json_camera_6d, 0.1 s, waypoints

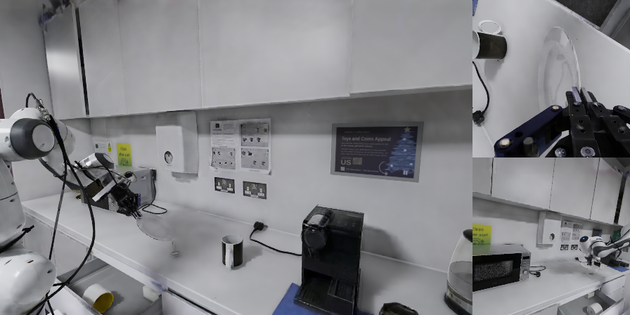R -430 260 1021, 64 76 -14, -76 65 5, 4. Camera 551, -2 -99 -13
{"arm": {"position": [-0.430, 0.260, 1.021], "rotation": [-0.130, -0.079, -0.988, -0.760, 0.648, 0.048], "gripper": 0.004}}

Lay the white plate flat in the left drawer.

{"arm": {"position": [-0.470, 0.253, 0.998], "rotation": [0.040, -0.102, -0.994, -0.788, 0.609, -0.095], "gripper": 0.000}}
